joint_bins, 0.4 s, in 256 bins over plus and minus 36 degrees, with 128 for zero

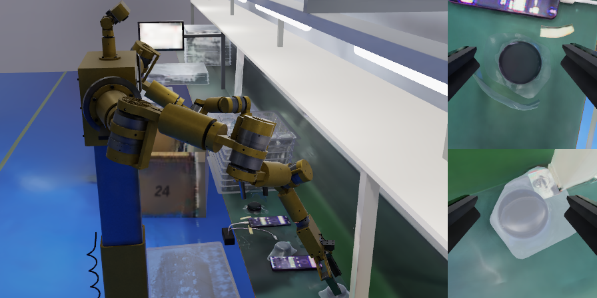R joints -17 41 -7 -77 50 60 79, 604 -498 43, 48 -17 -86, -34 -94 0, 81. L joints 33 86 -34 -69 -52 84 14, 466 86 63, 6 -34 -94, -98 -18 0, 81. Camera 83 -1766 958, 13 93 -34, 99 -14 0

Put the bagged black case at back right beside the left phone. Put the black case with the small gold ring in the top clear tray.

123 130 128 132 126 124 129 230 134 128 131 136 131 117 133 230
